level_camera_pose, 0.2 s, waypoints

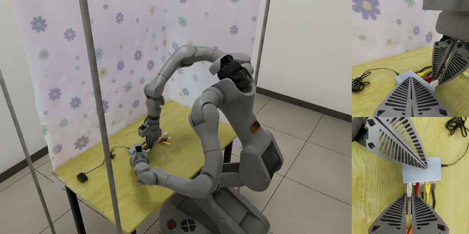R -149 1214 1459, -12 99 10, -74 -15 66, 10. L -222 1203 1415, -20 36 91, 98 0 21, 0. Camera 1241, 0 56 83, 100 0 0
R463804615488599510426485566010 L444801604480536591598500521000

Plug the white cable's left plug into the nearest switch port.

R462803614488599510426485565000 L445803603480537591598500521000
